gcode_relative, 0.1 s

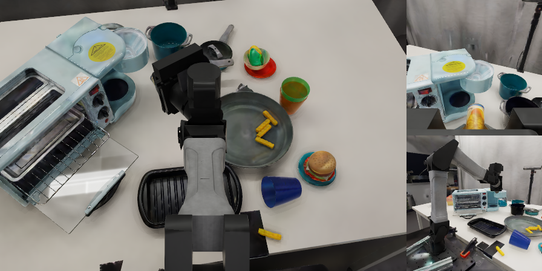R 500 25 227, 87 44 -22, 46 -89 0, 24. Camera 3 8 830, 51 -8 -86, -13 -99 1

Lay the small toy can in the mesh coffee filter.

G91 G1 X17.7 Y16.1 Z4.5 A-0.1 B0.0 C0.9 S17.2
